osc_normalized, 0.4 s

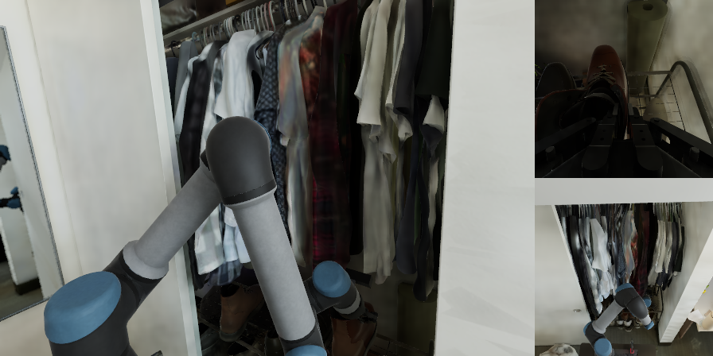R 546 -333 -57, 64 -4 -77, -6 -100 0, 8. Camera -138 -540 494, 79 59 -18, 59 -81 -6

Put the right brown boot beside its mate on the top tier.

[-0.117, -0.046, 0.081, 0.000, 0.000, 0.000, 1.00]
